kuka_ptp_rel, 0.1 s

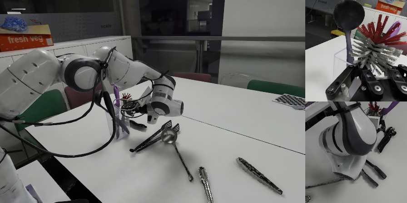R joints -14 56 1 -77 63 74 27, 611 113 181, -28 95 -13, 92 30 24, 36. Camera 27 -664 627, 66 63 -41, 67 -74 -6

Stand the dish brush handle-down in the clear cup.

PTP_REL {A1 -1.21, A2 1.51, A3 -0.08, A4 3.23, A5 -0.39, A6 -1.73, A7 1.06}
GRIP(39.8)
